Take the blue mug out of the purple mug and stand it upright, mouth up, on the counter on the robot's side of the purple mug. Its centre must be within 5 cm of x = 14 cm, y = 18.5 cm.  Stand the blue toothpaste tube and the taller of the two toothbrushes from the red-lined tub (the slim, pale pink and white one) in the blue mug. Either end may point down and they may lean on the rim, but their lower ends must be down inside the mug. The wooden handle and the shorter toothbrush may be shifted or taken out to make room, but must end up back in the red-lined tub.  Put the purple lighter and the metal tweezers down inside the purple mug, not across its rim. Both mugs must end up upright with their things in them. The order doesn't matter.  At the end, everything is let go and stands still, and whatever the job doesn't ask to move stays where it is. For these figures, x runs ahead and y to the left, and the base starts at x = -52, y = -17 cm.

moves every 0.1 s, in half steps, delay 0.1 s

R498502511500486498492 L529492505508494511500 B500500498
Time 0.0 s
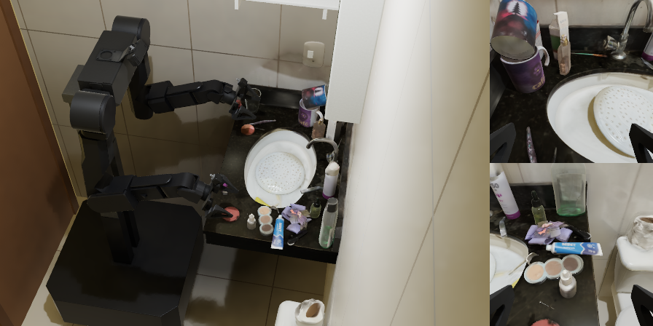C549 R489910557591539485483502401100e372918565 L509906670592537484483500401099e398918700

R494506523500472498492 L556488507513488520500
R491508510496478503485 L561474500510492511500
R489518508497480505485 L556486497509494515500
R489520522500472502485 L556504507512490524500
R488522514499476504485 L563490503511490516500
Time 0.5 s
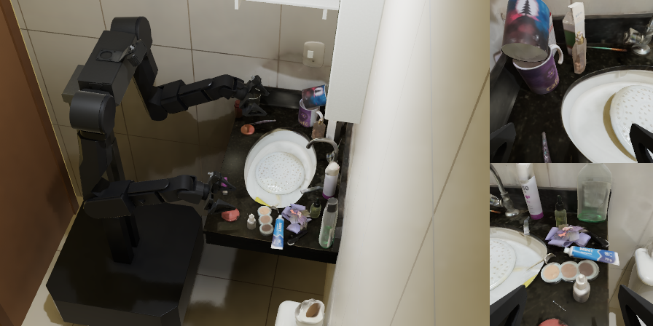C549 R489907562594535504503502400075e370916558 L519904673586552497491509401100e413916698

R488524510497478505485 L565484503511492516500
R489520520497472505485 L564498505512490524500
R490522512495476507485 L560496506512492520500
R493518509495476505488 L562488506510492521500
R495514517496472503495 L563496512513490526500
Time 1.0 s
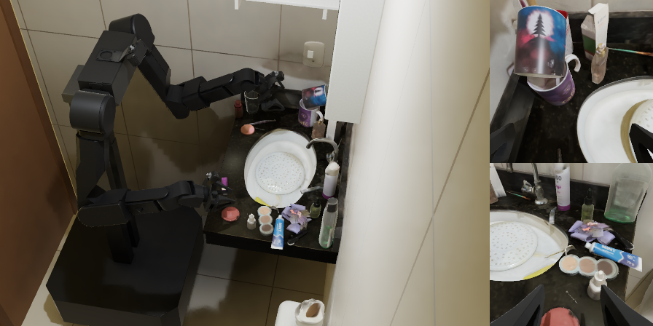C549 R487910566590537523525499403045e369912547 L534899676576564510499517401100e435910694

R496514511496478503500 L560494508510492521500
R499508508496478503500 L561488510512492520500
R499508516496472503500 L560496516513490528500
R501508506494478503500 L557494513510492525500
R503510504494478503500 L558484517512492522500e569440478
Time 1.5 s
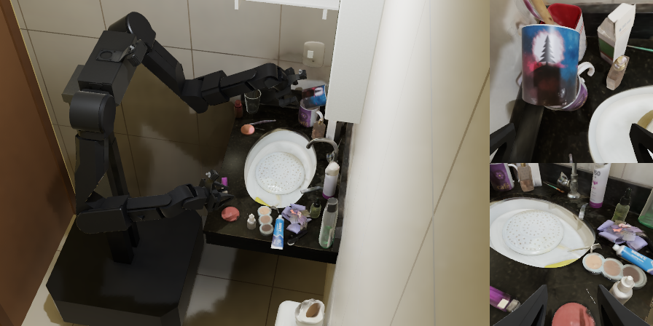C549 R485912571582539542547497412042e371907537 L548896678561576521504524403100e453898691

R498510514494470503500 L558490521513492530500e573430475
R501510506494478503500 L550496508504492526500
R502508502492478503500 L540494495505496519500
R496512515493468505500 L528508495506496523500
R500512512491464506500 L522514496506498521500
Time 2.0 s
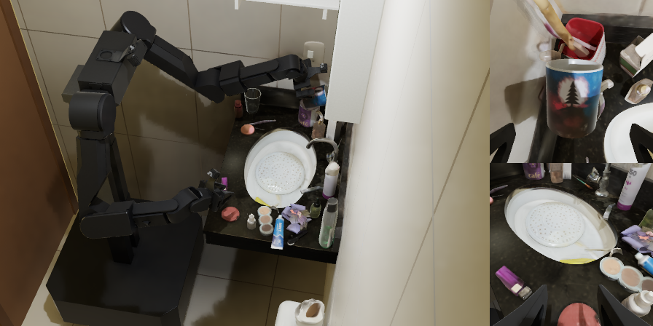C549 R483914575569542559567493426042e377902529 L560891683546583532505533406100e467884688

R503512508491466506500 L519500495504500513500
R501514508491466506500 L507504493503500508500e508488478
R499514508491466506500 L501510492e500500476
R501514506491466508500 L499510480494502503500
R501514506491466508500 L500506488
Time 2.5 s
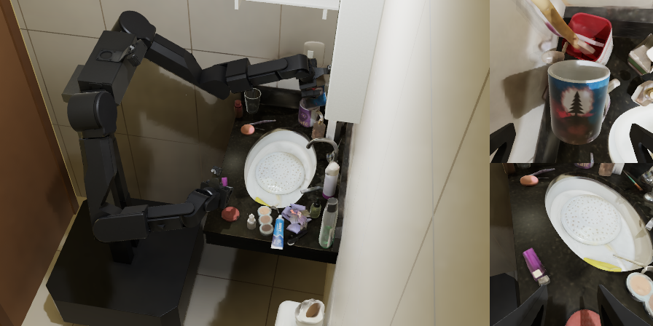C549 R481916580544549575588491454042e390895521 L563891684539585535505536407100e472879685

R505516505491468508500 L501504494
R503516504491468508500 L501504494
R503518506491466510500 L501502494e499504482
R506518509491466510500 L501498494e498504478
R508516513491466510500e580460505 L500500486
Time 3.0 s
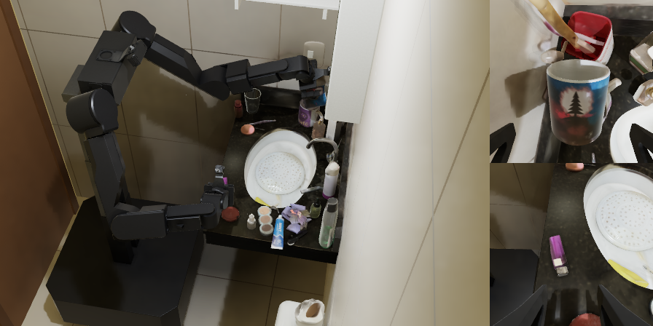C549 R479919582515557581599494486042e405888519 L563892684538585536504537407100e472879684

R506514523493466509500e581464513
R505518517493476505500
R508518521501490504500 L501498504
R502514524505494503500e520494509
R501516518e520482497 Le497504482
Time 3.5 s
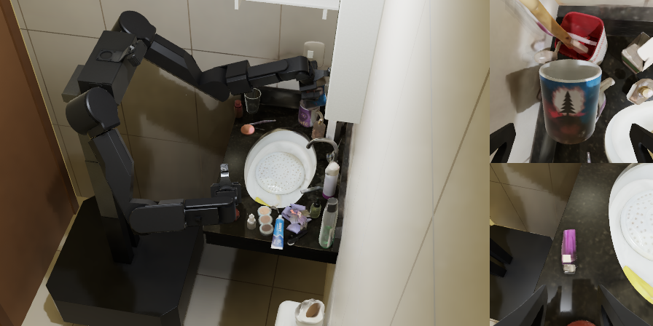C549 R480922585496561580600498507042e419883522 L563892682538586534503536407100e471879682

R493518507494492503500 Le496504478
R504508497494494501500 L498502490
R505504503
R505506505500498500500e519474491
R502504510e517476491
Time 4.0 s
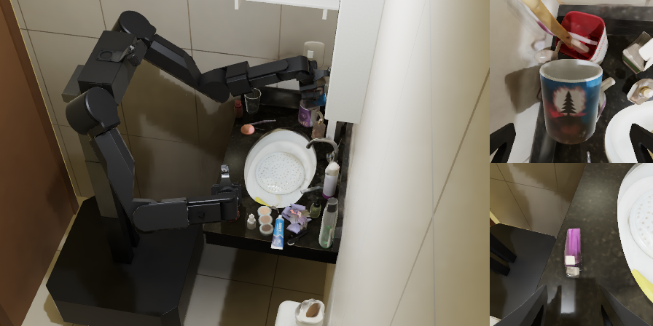C549 R479926588492561579599500510042e421881522 L563892683538586534504535407100e471879680

R497504494494496501500
R502498487
R503496493
R503496495
R503496495
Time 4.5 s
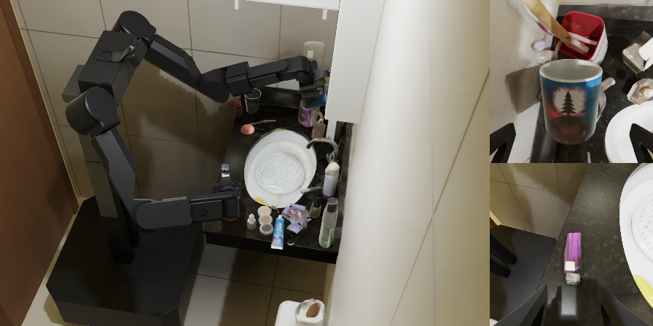C549 R479927589491561579599500512042e423879521 L563892683538586534503536407100e471879680

R501498496
hold
hold
hold
hold
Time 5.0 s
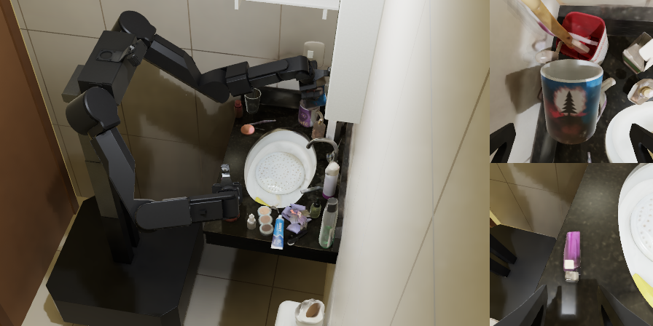C549 R479926588491561579599500511042e423879521 L563892683538586534504536407100e471879679

R497524517 L510518509
R496550533 L519536517500502500500
R490548538 L511546518
R480550550e513504516 L510550525501500506500
R483550541501500504500e514498510 L516546534
R478550524497498505500 L512546536501496506500
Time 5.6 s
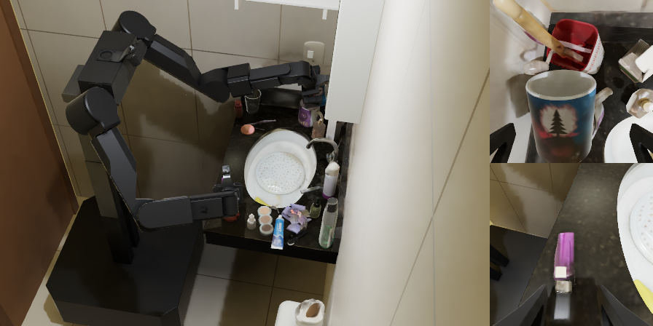C549 R479934593492561579599499510042e424880523 L567898683542585533502536407100e471879680

R498520514 L505532528501496508500
R494518511 L506524521
R492516514e511494504 L508522521
R492516515e513490504 L506524525
R491512510 L503524528
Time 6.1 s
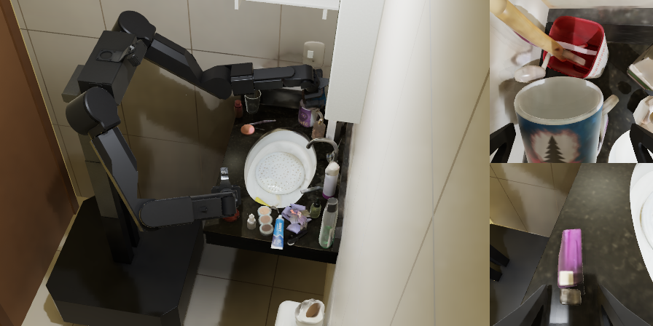C549 R478939596492561579599499510042e425880524 L569904685541585533502536407100e473877682

R503504504 L502522526e503494508
R503506504 L504520524
R499508506 L503522516
R497510507 L502520512
R497508507e509494503 L498516514
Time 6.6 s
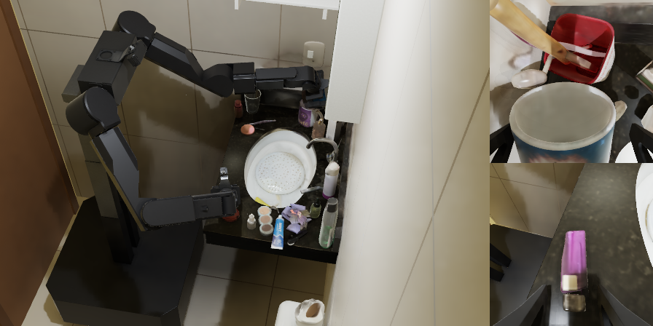C549 R478940596492561579599499510042e427879524 L571907687540585534502536407100e474876682

R497508507e509494503 L499508516
R496504503 L499504516
L499504516
L499504516
L499504518
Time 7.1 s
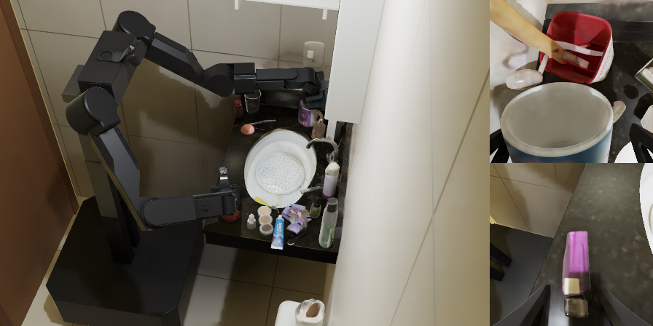C549 R477941597492561579599500511042e427878524 L571908687540585534502536407100e474875682

L498504514
L499502508
hold
hold
hold
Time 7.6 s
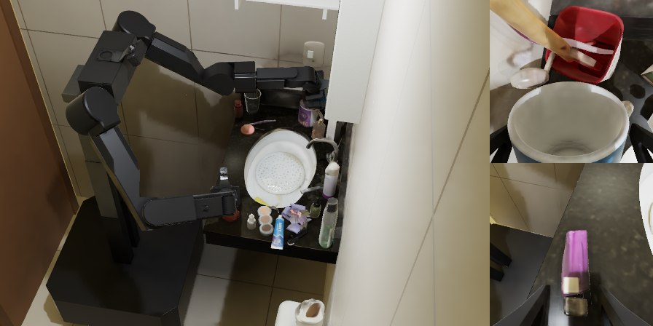C549 R477941597492561579599500511042e427878524 L571909689538586535502537407100e474875683

hold
R500500500500500502492 L500498500500500498492
R500500500500500502492 L500500500500500498492
R500500502500500500485 L500500500500500500485
R500500502498500500485 L500498500500500500485
R498500502498498500485 L498500500500500500485
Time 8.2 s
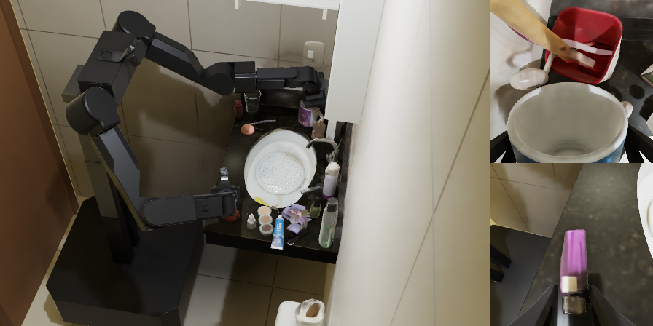C549 R478941597492561579600500510026e427878524 L571909689539586534502536407083e474875683

R498500500500498500487 L498500498500500500485
R500500500500500500492 L500500498500500500492
R502500500498500500492 L500500498500500500492
R503468491497494494492 L495466497501498496492
R505438483496490489490 L491434497504496489490
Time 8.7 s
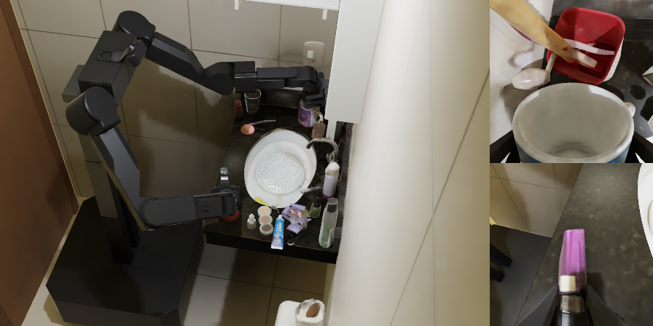C549 R478941597491562578599500511022e428878524 L570909690538586535503536407079e474876683

R512432488496482478490 L493428497510490474490
R516444489493476471490 L493436485512486463490
R514454502491474471490 L481456475512488463490
R509458507489472471490 L472470478515488467490
R512460508489472471490e525450492 L467470487514488465490
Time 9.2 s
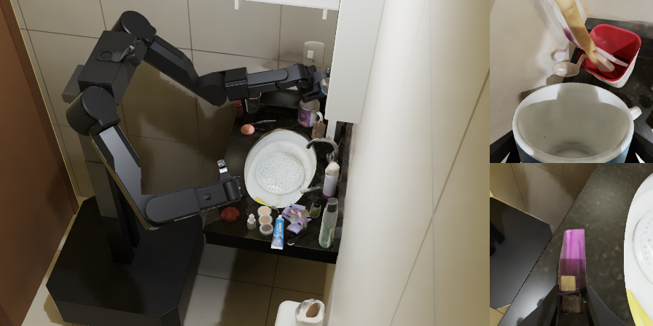C549 R481930595490570571595484529022e431870521 L566899691549574546521541411079e467885679

R514460508491472471490e527448493 L468468489514488463490
R514466508489472471490 L464470490514488463490
R514468512489474471490 L463480486512490465490
R515470516489472471490 L457488487512492463490e453542498
R516466524491470473490 L456496489510492464490e452540506
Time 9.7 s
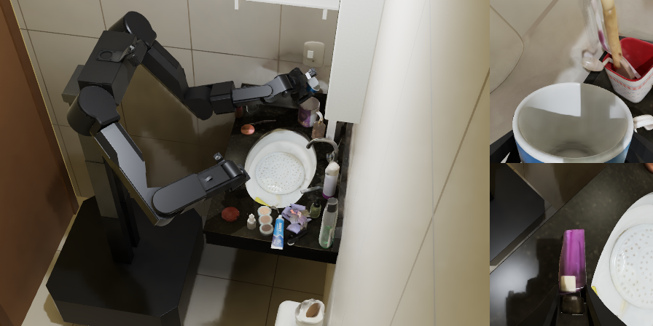C549 R486924596494579561579466551022e438861521 L556896691561551561545541421079e455897675

R517468528491470473490 L454502494512492465490
R519470537491470473490 L454506502510490466490
R518472544491468473490 L455514498508494464490
R520472543491468473490 L456524489506496464490e456528503
R519474541491470473490 L457544495502496465490e461522511
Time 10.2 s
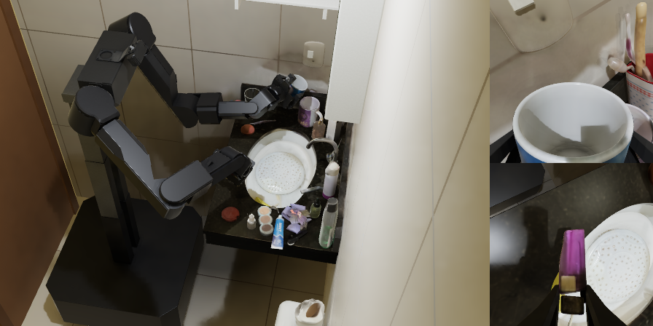C549 R493918599501586552556456571022e444852524 L545900693567524570564530429079e443906676

R519474541491470473490 L466550502506498466490
R506482534495480485490 L482538511506496485490
R505484532496482487490 L491548508500498488490
R512486533495478483490 L498548511496500474490e497500505
R512482533495480485490 L494556511495498485490e497502507
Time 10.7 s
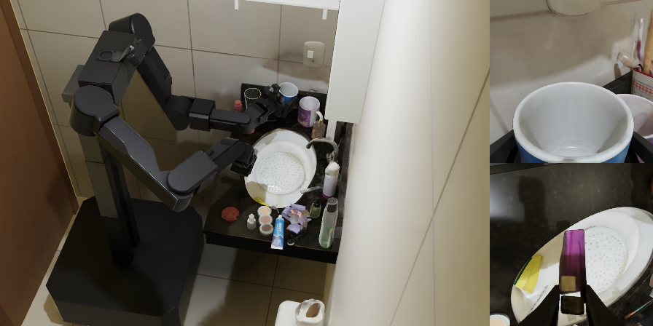C549 R499915604509588546534454582022e449847528 L538910694570507571571511430079e436910677

R517478538493478481490 L501560504499502492490
R523480541490472475490 L506566509496502490490
R510484537495480485490 L504546510
R512486536495482485490 L504530501496498501490
R522488535492476479490 L511512492497502494490
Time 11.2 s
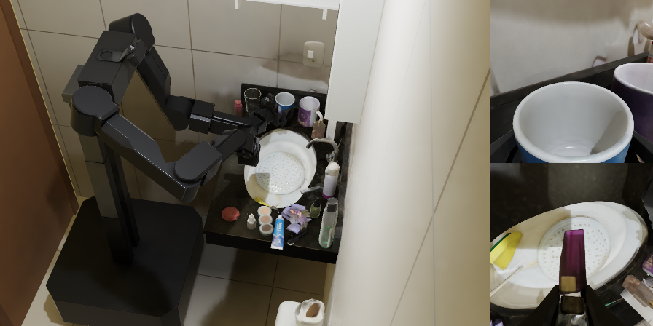C549 R504911610517589542512456589022e454841534 L537925698570504571571503430079e434911677

R530480546489470473490 L510512490e517492505
R536476547489472473490 L505506491e516492509
R538482544487474474490 L506504489
R538486544487476474490 L502504502
R539484548487474474490 L501504504
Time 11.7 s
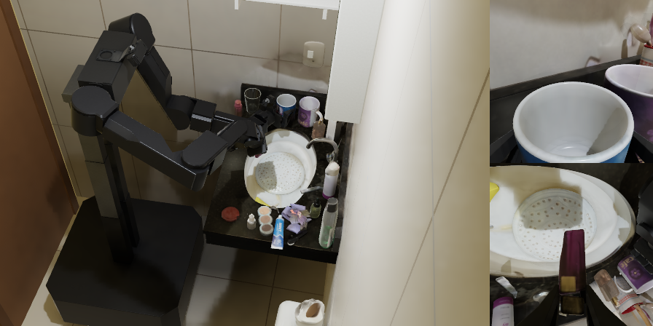C549 R513908619528588539481466592022e460836542 L539926696571504571571498429079e436910677

R543482550487474474490 L501504504
R549480551487476474490 L500504502
R553480552489476473490 Le511494514
R554480554489476473490 L500504502e509494517
R552482546488480478490
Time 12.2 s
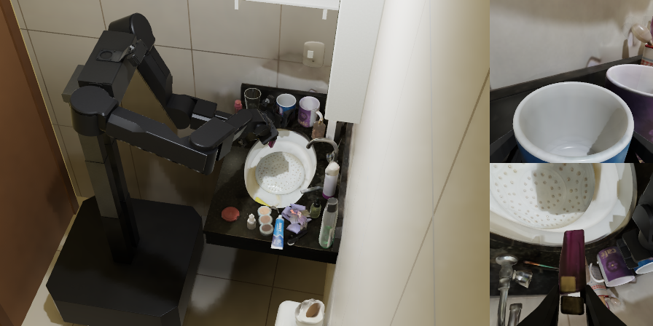C549 R524904631540583538453483587022e465832554 L539926696571503571571499429079e437910678

R541484538491486483490
R536486531494492487490 L497504496
R529490526494492491490 L497504496
R527490526496492490490
R522486525496494490490 Le508496511
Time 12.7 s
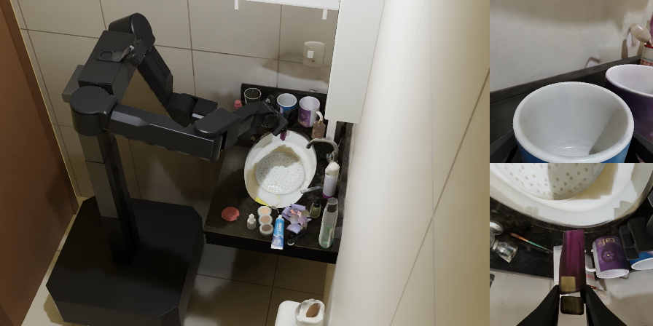C549 R533901638546580538442495581022e468829565 L539926697571502571571500429079e437910680

R517490519497496494490 Le508496513
R513490518497494494490
R513492518497494494490
R511492516497496496490
R511490518497496496490 L496502503
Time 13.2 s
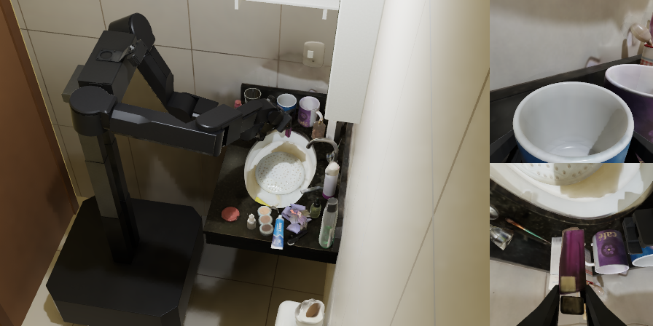C549 R537900641548579538439499579022e469829569 L539926696570503571571500430079e438909681

R509490519499496496490
R506492513
R501496508
R499496508
R497496509
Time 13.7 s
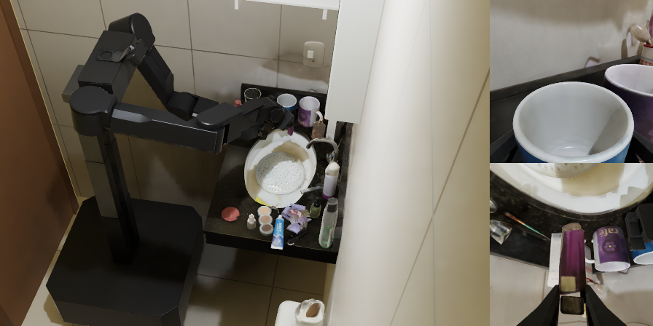C549 R538899642549578538438501579022e469828571 L539926696571503571571500429079e438909681

R497498509
R499498506
R499498504
hold
hold
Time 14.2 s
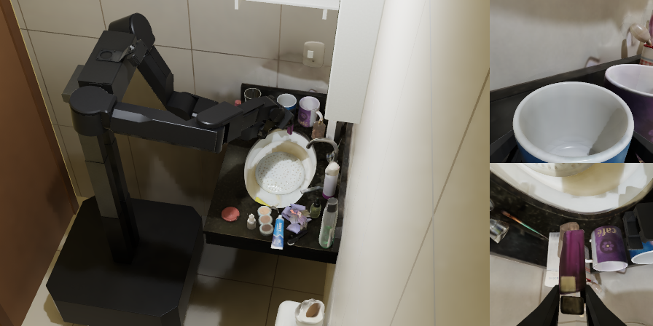C549 R538899643549578538438501578022e469828572 L539926696571503571571500429079e438909681

hold
L500500500500498500518
L500500500500498500518
L503496495502500500513
L507484495
L490474475
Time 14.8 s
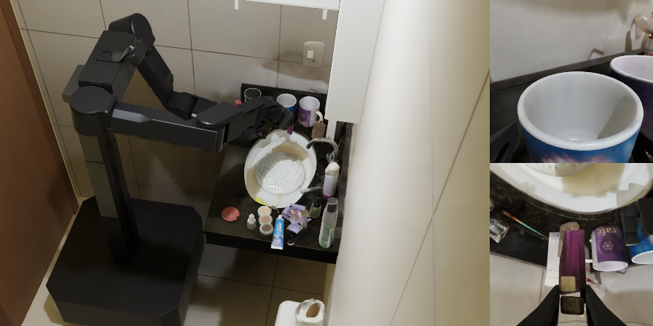C549 R538899643549578538438501578022e469828572 L538928697570505571571501430095e437910681

L468466455
L455460437499504494500
L466472441497504494500e479510493
L467468449494514489500e470514513
L465458449495524485500
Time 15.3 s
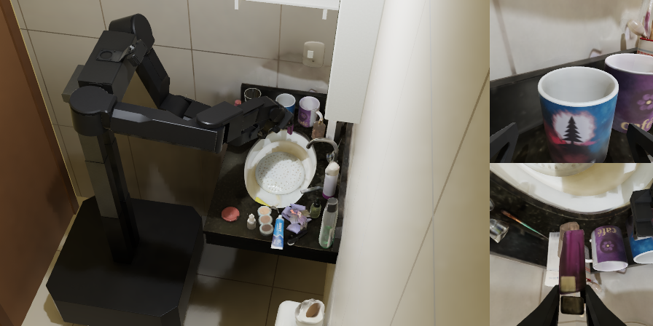C549 R538899643549578538438501578022e469828572 L530925688570506571571501429095e431913680

L456456467497520482500
L452462470498520486500
L451450464497524484500
L447448464497526484500
L439454474498526490500e445508556
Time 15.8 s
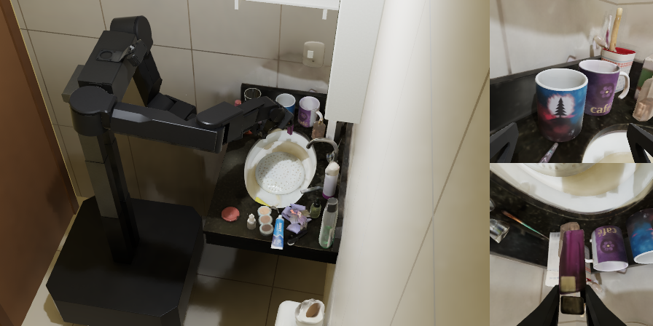C549 R538899643549578538438501578022e469828571 L518920678583501555555493417095e418917686

L437448478498526490500e450502563
L436440480500526490500
L455454483499518492500
L454454490499518496500
L445454497500520500500
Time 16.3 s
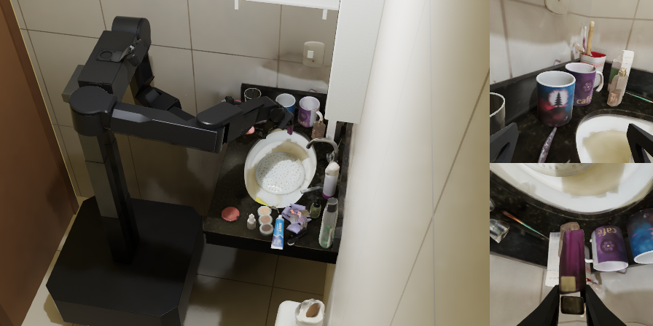C549 R538899643549578538438501578021e469828571 L504913673592501539538492408095e405918699

L429446502502524500500
L449456501500516498500
L451452500498516500500e467486542
L446450503501518508500
L435448511501518508500
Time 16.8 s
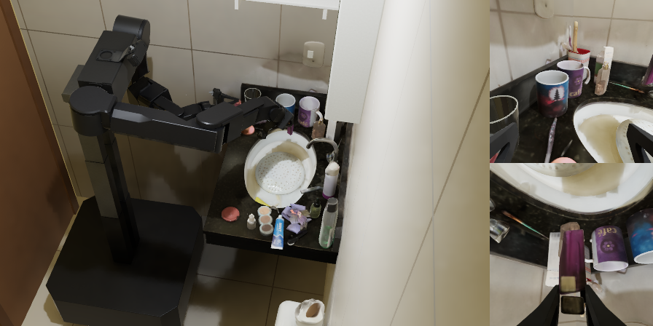C549 R538899643549578538438501578021e469828571 L491907672597506524524496403095e396915711

L453454508500514502500
L440442502500518510500
L419436502502522524500
L440442506498516511500
L480458501493506495500
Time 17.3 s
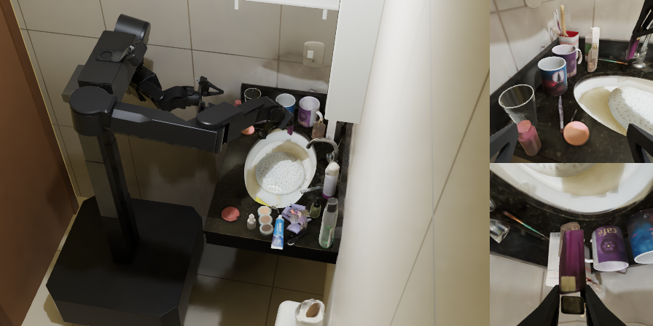C549 R538899643549578538438501578021e469828571 L475899674597522510510502400095e388909724

L501486496e497502494
L502490498
L502490500
L500490500
L500490498
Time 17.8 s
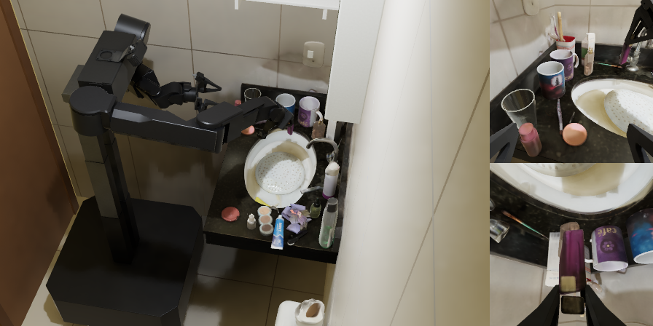C549 R538899643549578538438501578021e469828571 L474896674598521508507501400095e387908726

L500492498
R500498500500500500488 L500494500
R500498500500500500492
R500498500500500498492
R500500500500500498492
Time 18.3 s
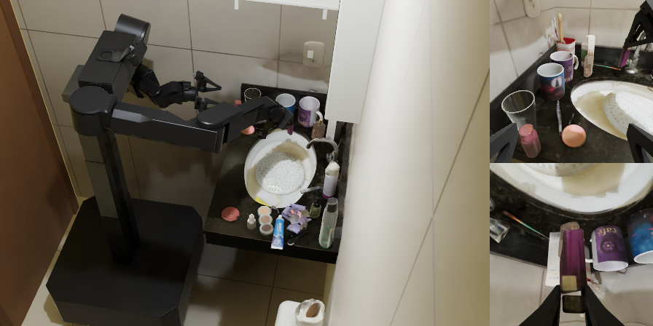C549 R538899643549578538438501578020e469828571 L474895674598520508508500400095e386908726

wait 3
B504498506
B509496512
B513494517
B516492520
B517491520
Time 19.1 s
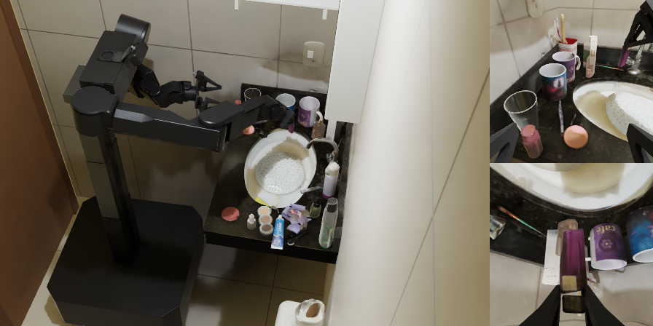C549 R539899646549578539436501577020e472828572 L475895675598520509509500400095e386908726

B517491520
B517491520
B517491520
B517491520
B517491520
